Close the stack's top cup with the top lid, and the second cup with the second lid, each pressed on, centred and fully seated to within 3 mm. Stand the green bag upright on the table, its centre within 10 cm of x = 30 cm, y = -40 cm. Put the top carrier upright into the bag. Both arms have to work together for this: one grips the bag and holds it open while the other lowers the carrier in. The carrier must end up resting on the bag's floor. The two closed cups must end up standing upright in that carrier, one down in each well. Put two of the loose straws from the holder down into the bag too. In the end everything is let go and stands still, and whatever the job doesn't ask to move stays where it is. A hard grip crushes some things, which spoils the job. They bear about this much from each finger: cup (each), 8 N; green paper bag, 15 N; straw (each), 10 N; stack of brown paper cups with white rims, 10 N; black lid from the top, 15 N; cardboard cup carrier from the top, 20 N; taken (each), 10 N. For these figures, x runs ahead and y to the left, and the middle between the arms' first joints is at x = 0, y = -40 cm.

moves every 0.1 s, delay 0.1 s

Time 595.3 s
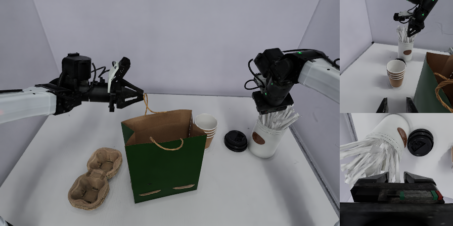C541 R581617389517590539403523490023 L480596382595521523523502403021

R498502503500499500488
R499499501
hold
hold
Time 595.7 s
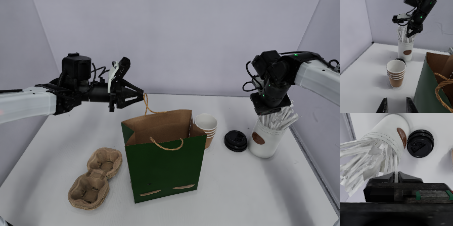C541 R581618390518590539403523489005 L480596382595521523523502403021

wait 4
R499493502
R499486503
R499478505
R499472506
R499468505
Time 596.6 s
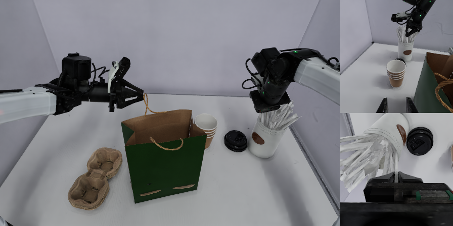C541 R580616391517590540403523489005 L480596382595521523523502403021

R500468502
R499468500
R498468499498501498500
R498466495499501499500
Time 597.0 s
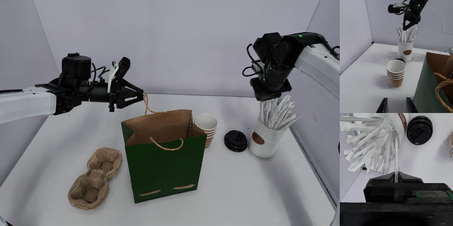C541 R579606395515590541403522489005 L480596382595521523523502403021

R497465491500501499500
R498464485502501499500
R498463481504502499500
R496462476506502499500
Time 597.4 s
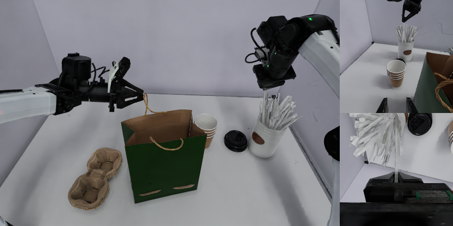C541 R578596396514588545403521490005 L480596382595521523523502403021

R496459474509502500500
R498453472512502500500
R501443468516503501500
R503435463519503502500
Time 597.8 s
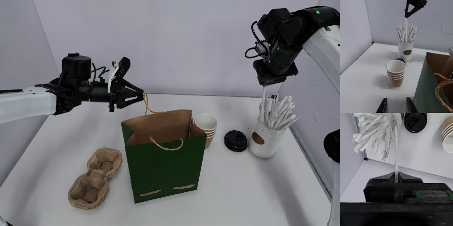C541 R575589392513587548403520490005 L480596382595521523523502403021

R503434460520503502500
R504437458521503502500
R505443457521504502500
R505446455521504506500
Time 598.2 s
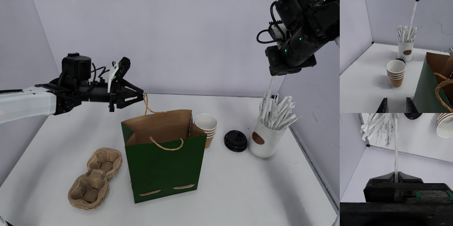C541 R573573382509578562402518492005 L480596382595521523523502403021

R504442456523505510500
R504442458522504517500
R504444461519504522500
R497451463515499524500
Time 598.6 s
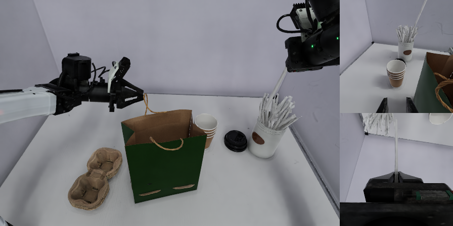C541 R573559368502566575401509494005 L480596382595521523523502403021

R487455464513495525500
R471460467512487521500
R463462470512483518500
R468467477511484513500
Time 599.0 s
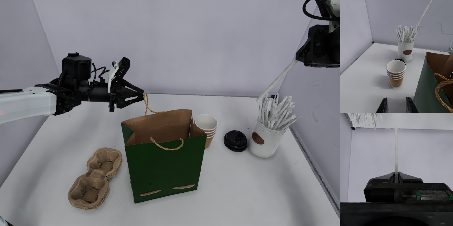C541 R569550359486559580401493488005 L480596382595521523523502403021

R466471480510483510500
R463474482510482507500
R467476484509483506500
R464476483510481505500
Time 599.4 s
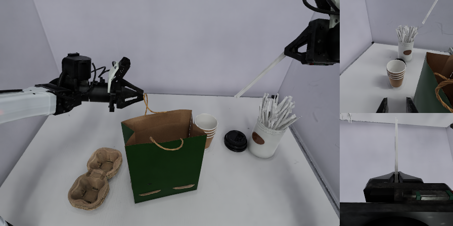C541 R558545354468552579405486470005 L480596382595521523523502403021

R463476483510480504500
R466478484509482503500
R462481484509480502500
R459483485508480502500
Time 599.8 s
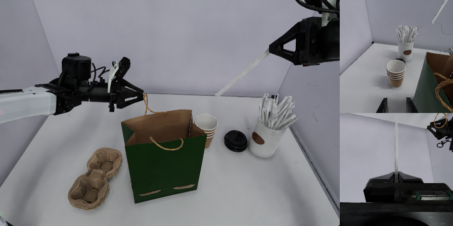C541 R548542349453548574413487453005 L480596382595521523523502403021

R463484487508482502500
R460486487508480501500
R462488488508481501500
R462488487507481501500
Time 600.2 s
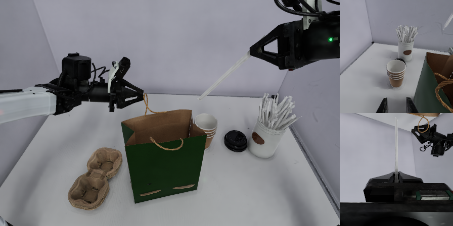C541 R537542347442547567421490439005 L480596382595521523523502403021

R471488489506486502500
R475489491506487502500
R480487491506489502500
R481486490506489502500
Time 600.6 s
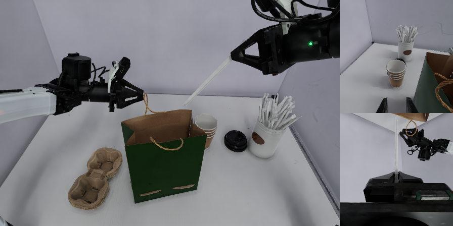C541 R529544345435548559430493429005 L480596382595521523523502403021

R481488491505490502500
R483489492504491502500
R486488492504492503500
R488485491505493503500
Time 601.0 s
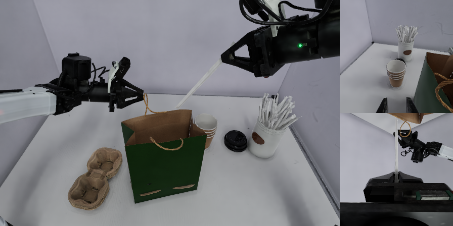C541 R524545344432549555436496424005 L480596382595521523523502403021

R488486491505493503500
R488486491505493503500
R491487493504495503500
R494486494504496504500
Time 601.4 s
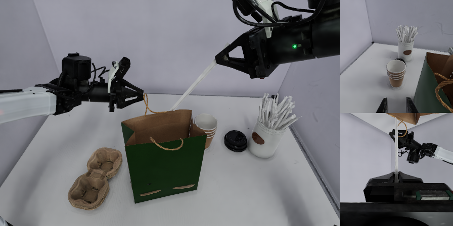C541 R521545343430549552439497421005 L480596382595521523523502403021

R496484494504497505500
R497484494503497505500
R497485494503498505500
R498485494503498504500
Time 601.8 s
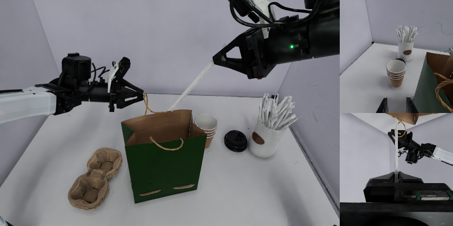C541 R520545343429549551440497420005 L480596382595521523523502403021

R498486495503498504500
R499489497503499503500
R499496499
hold
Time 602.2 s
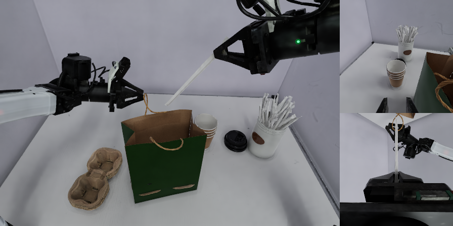C541 R520541342427545551442497419005 L480596382595521523523502403021

hold
R501502501
R502502501
R502502501
R501502501
R501502501
R501502500
R501502500
hold
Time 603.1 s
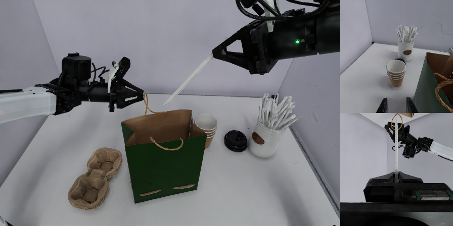C541 R519541342426545550442497418005 L480596382595521523523502403021

R502499500
R502497500
R502497500
R502497499
R502497499
R502497499
R496511503499497496500
R490524507497494492500
R485535509496492488500
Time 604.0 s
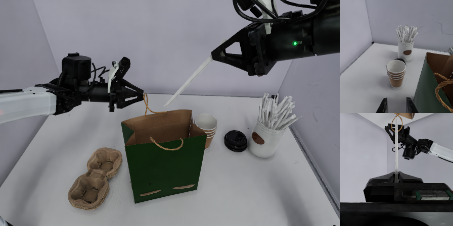C541 R519542342426546550443498418005 L480596382595521523523502403021

R478547512494491485500
R473558515493490482500
R473561514492490481500
R475561513493491482500
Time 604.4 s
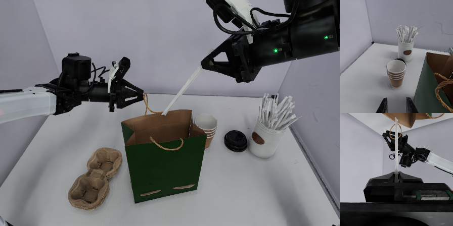C541 R514550344428553544449502414005 L480596382595521523523502403021

R476560512494492483500
R479553510495493485500
R477551511496494486500
R474552511496494486500
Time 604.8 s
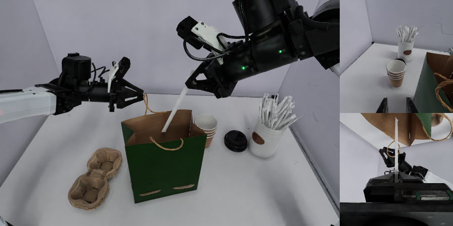C541 R508563347434564538455506411005 L480596382595521523523502403021

R476549509496495488500
R476551510497494487500
R476552509498494487500
R479543507499494490500
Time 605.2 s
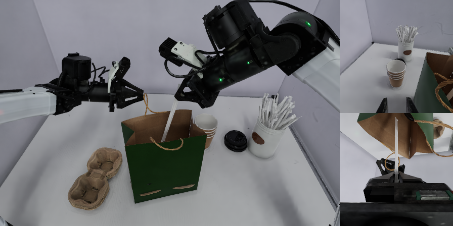C541 R503574350439572534459509409005 L480596382595521523523502403021

R478546506498493489500
R477548505499492488500
R475551506499490487500
R474553505499489487500
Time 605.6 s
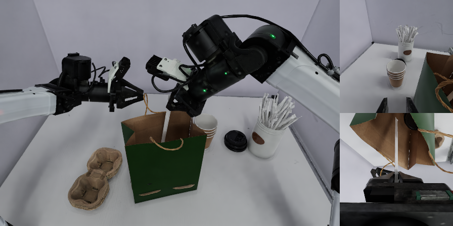C541 R498584352444577530466512407005 L480596382595521523523502403021

R481539504500492491500
R486531502500494494500
R489525500500496496500
R492524499499497496500
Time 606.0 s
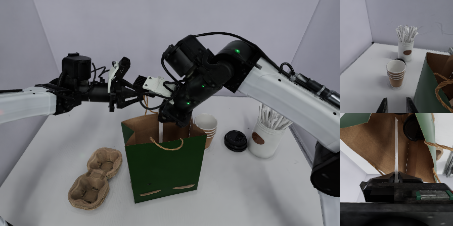C541 R493595354449582527473514405005 L480596382595521523523502403021

R493529498498498495500
R494529498498498496500
R495531498498499496500
R496525498499499496500
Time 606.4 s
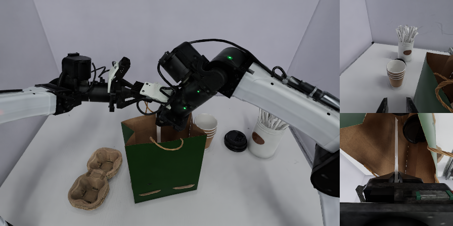C541 R492600354450583525475514404005 L480596382595521523523502403021

R496517498
R496511498
R497514497
R499515497499499497500
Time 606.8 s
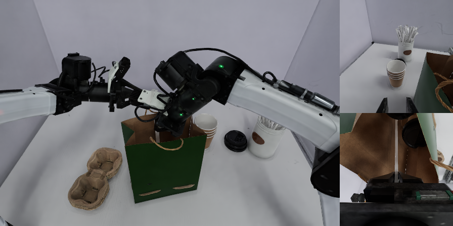C541 R491605355451584525475514404005 L480596382595521523523502403021

R499513497
R499510497
R500510496
R501510496
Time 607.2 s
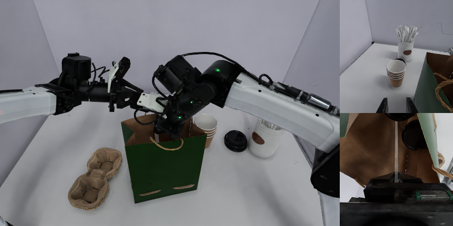C541 R491607355452584525476515404005 L480596382595521523523502403021

R501508496
R501506496
R501506496
R502505496
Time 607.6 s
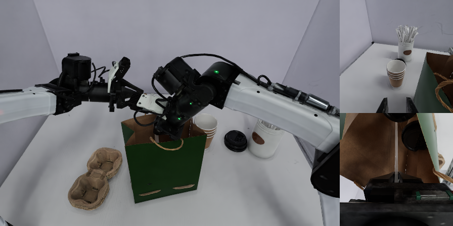C541 R490608355452584525476514404005 L480596382595521523523502403021

R501504497
R501501498
hold
hold
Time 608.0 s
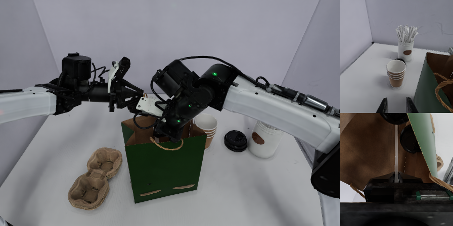C541 R490610354453585524477514404005 L480596382595521523523502403021

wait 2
R501499499500500500518
R501499499500500500518
R501499499500500500513
hold
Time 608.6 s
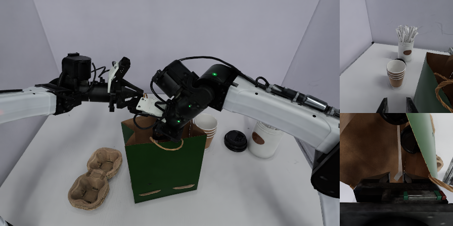C541 R491610354453585524477514404022 L480596382595521523523502403021

hold
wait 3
R501483500
R501467500
R509452503499502505500
